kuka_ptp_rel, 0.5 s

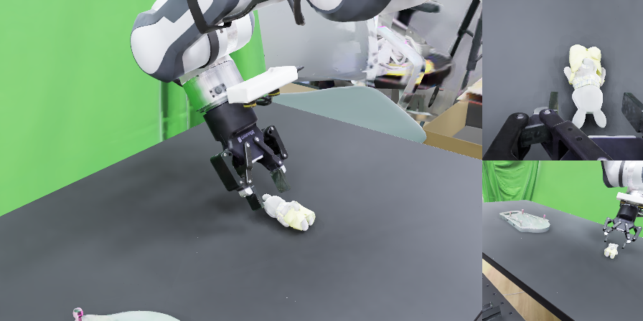R joints -10 62 -7 -63 -4 93 -20, 577 -197 35, -57 -6 -82, -10 99 1, 66. Camera -41 546 566, 61 -66 -44, -74 -68 0

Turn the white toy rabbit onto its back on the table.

PTP_REL {A1 -0.04, A2 -0.19, A3 -0.01, A4 -1.83, A5 -0.11, A6 1.75, A7 0.01}
GRIP(65.4)
